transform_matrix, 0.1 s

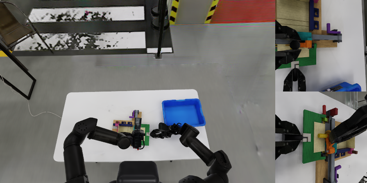R 403 -115 31, 4 70 -71, 100 -5 0, 16. L 411 -8 92, 46 -3 -89, -6 -100 0, 24. Camera 55 -30 1339, 49 2 -87, 1 -100 -2
right matrix: 0.032 0.999 0.037 0.403 0.713 -0.049 0.700 -0.115 0.701 0.004 -0.713 0.031; gripper: 0.016
left matrix: 0.886 -0.059 0.460 0.411 -0.051 -0.998 -0.030 -0.008 0.461 0.003 -0.888 0.092; gripper: 0.024

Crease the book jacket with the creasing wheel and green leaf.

right matrix: 0.036 0.999 0.038 0.402 0.716 -0.052 0.696 -0.116 0.697 0.002 -0.717 0.028; gripper: 0.000
left matrix: 0.891 -0.055 0.451 0.414 -0.052 -0.998 -0.018 -0.005 0.452 -0.007 -0.892 0.088; gripper: 0.000
